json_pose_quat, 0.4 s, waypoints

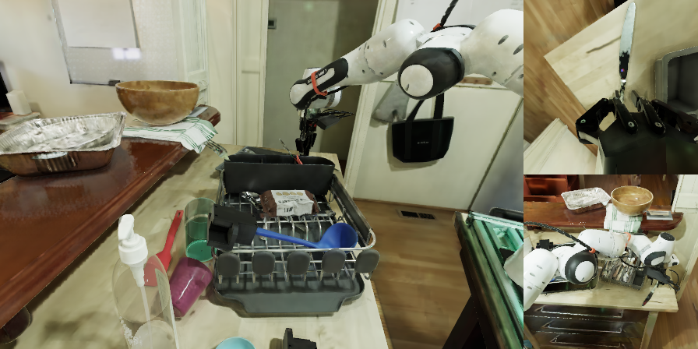R 645 -419 20, 0 1 -100, 21 98 1, 30. Camera 382 615 452, 36 -82 -45, -91 -42 4
{"arm": {"position": [0.645, -0.419, 0.020], "rotation": [0.002, -0.106, -0.994, -0.006], "gripper": 0.030}}

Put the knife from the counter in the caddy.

{"arm": {"position": [0.653, -0.425, 0.011], "rotation": [-0.009, -0.106, -0.994, 0.003]}}
